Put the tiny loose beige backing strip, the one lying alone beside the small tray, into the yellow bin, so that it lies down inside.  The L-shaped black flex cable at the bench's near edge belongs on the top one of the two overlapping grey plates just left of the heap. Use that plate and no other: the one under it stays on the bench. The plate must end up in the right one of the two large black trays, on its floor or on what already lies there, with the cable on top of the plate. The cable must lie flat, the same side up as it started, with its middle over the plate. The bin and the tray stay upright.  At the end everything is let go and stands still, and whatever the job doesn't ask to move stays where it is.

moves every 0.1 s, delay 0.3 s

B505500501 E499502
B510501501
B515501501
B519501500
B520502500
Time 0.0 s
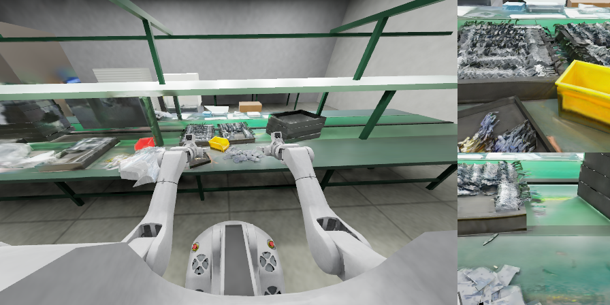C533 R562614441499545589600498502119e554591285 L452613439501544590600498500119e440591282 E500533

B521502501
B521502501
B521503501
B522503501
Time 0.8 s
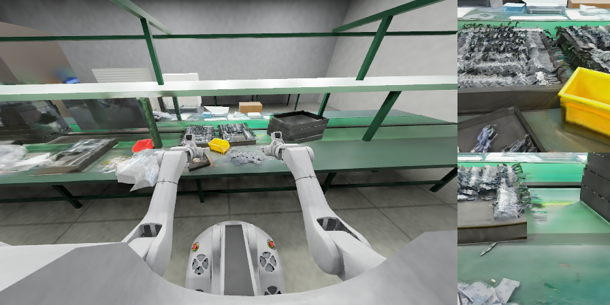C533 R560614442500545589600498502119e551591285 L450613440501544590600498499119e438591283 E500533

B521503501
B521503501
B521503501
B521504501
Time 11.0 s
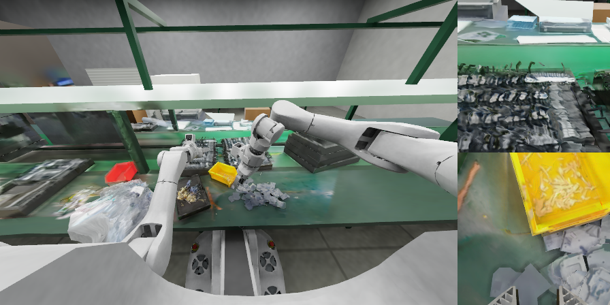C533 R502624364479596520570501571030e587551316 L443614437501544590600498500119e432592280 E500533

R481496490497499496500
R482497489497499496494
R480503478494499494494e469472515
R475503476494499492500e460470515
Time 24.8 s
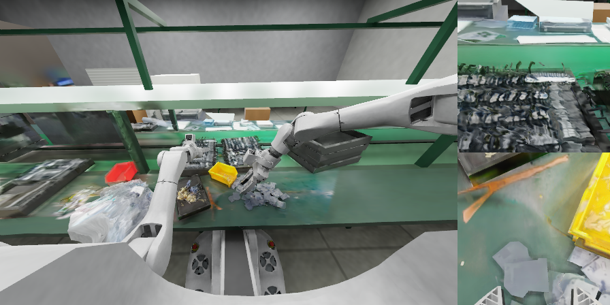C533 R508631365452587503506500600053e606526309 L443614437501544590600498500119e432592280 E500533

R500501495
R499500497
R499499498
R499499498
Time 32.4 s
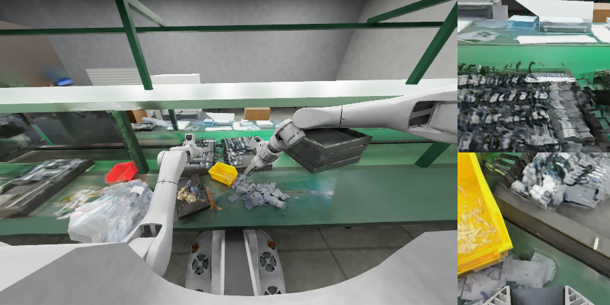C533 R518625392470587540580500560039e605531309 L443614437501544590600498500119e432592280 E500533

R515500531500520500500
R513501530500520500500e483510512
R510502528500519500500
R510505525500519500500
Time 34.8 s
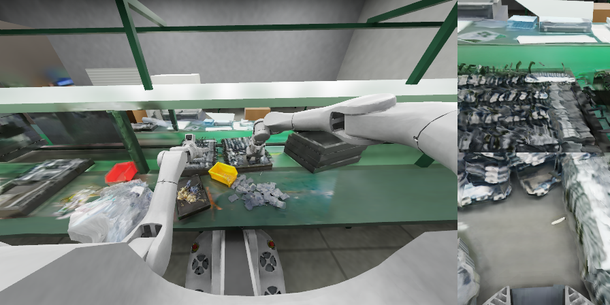C533 R529635431501587550600501496039e577539323 L443614437501544590600498500119e432592280 E500533

R503504500500500499509
R503504499
R503503499
R502502500
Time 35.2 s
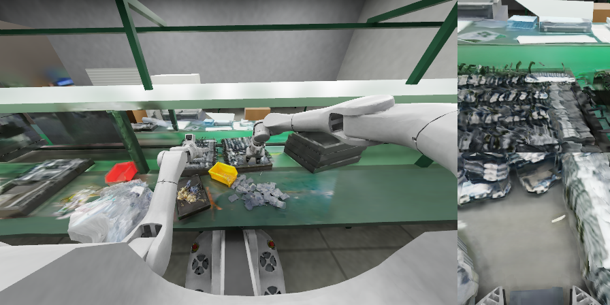C533 R529636431501587550600501496051e576539323 L443614437501544590600498500119e432592280 E500533

R502501500
hold
hold
hold
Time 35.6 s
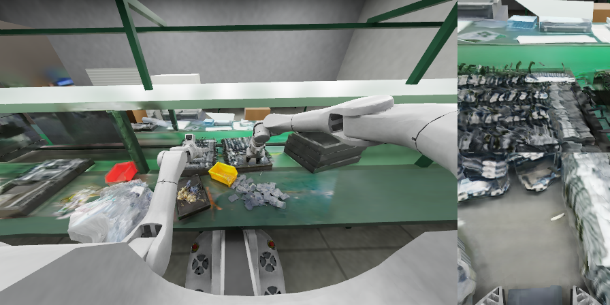C533 R530637430502587550600500496052e577539323 L443614437501544590600498500119e432592280 E500533

R500492497
R500484493
R499471485500499501500
R497462478501498501500
R496469474502491501494
R495481471503484502494
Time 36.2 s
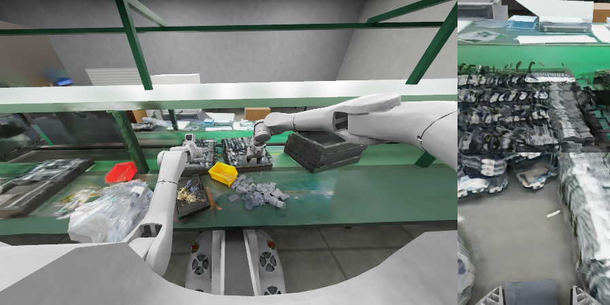C533 R530634427502587549600499497052e580537322 L443614437501544590600498500119e432592280 E500533

R498491466503482501489
R499494463502483501493
R499496477501489501500
R498497477501490500494
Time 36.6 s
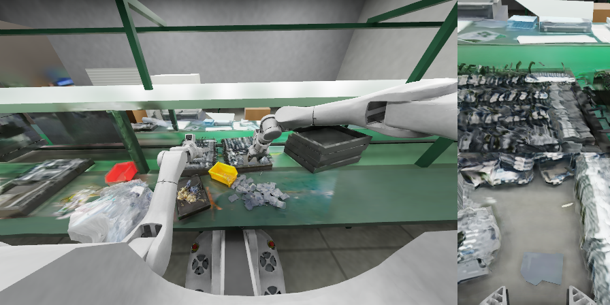C533 R528625416493585552599500513044e594531317 L443614437501544590600498500119e432592280 E500533

R495498470502487500494
R496498471502488500500
R496498472501488501500
R493500467501485501500
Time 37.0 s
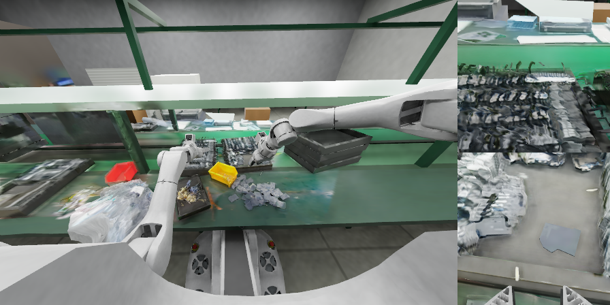C533 R527624404483584551595500532034e604530310 L443614437501544590600498500119e432592280 E500533

R495500474500489500500
R495500474500488500493
R492500469500484500493
R496501476499489500500
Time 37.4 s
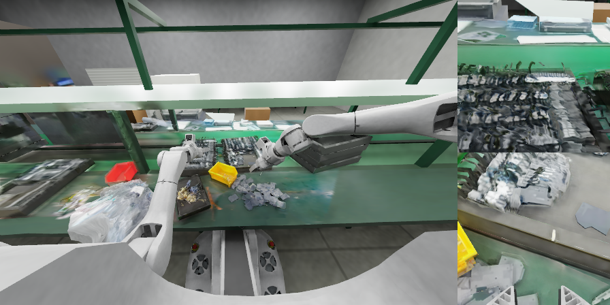C533 R525624392473583549587500549033e612529302 L443614437501544590600498500119e432592280 E500533

R495501478500490500500
R491502471501486500500
R493502473500489500500
R493501474499489500500
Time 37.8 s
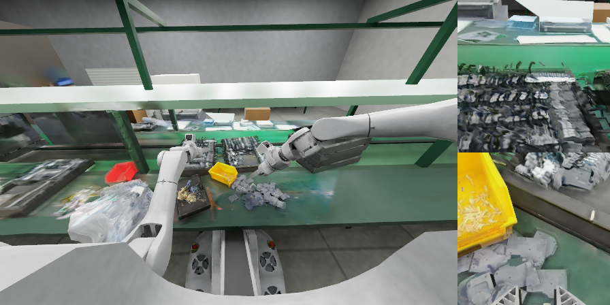C533 R523625381464583543577500564026e616529296 L443614437501544590600498500119e432592280 E500533

R491503469500486499500
R493503473500488499500e505506489
R492502472500488500494e505507488
R491504467499486500494
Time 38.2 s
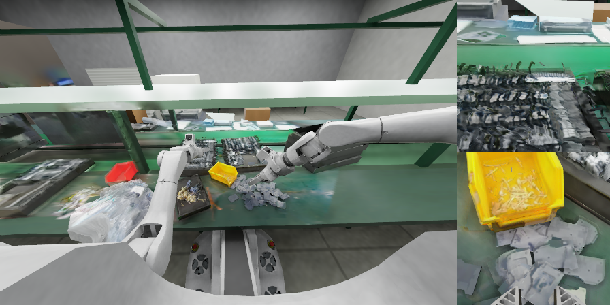C533 R520626370457583536564500577026e619530292 L443614437501544590600498500119e432592280 E500533

R492504470499489500500
R492504471500489500500
R490504467500486500500
R491503472499488500500
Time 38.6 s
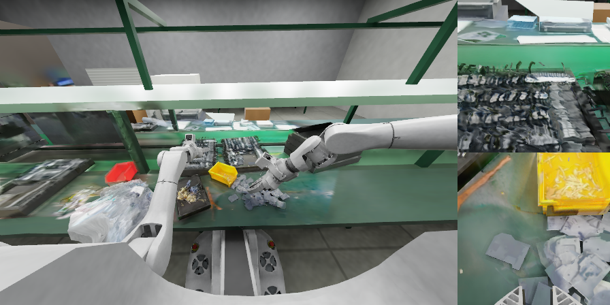C533 R516627358451583528549500587020e621532287 L443614437501544590600498500119e432592280 E500533

R491503473500487500500
R489505469500484500500
R492503477500489501500
R492505481500496501500
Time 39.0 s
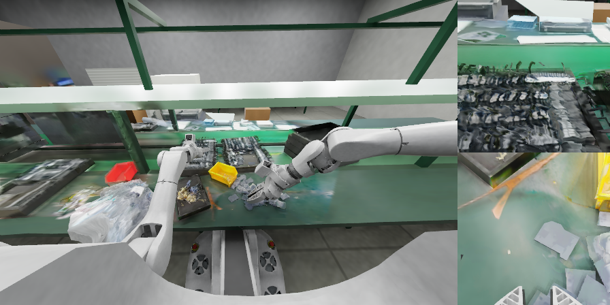C533 R514629346447583518532499595020e622532285 L443614437501544590600498500119e432592280 E500533

R492508480
R493509480
R495508484
R496506488
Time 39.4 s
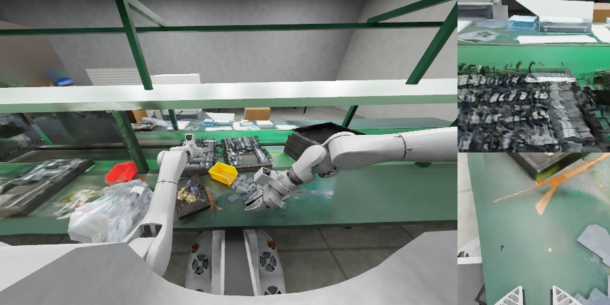C533 R511631337445583512520499598020e623533283 L443614437501544590600498500119e432592280 E500533

R498504492e499497503
R499504494e499496504
R497499500
R496501497
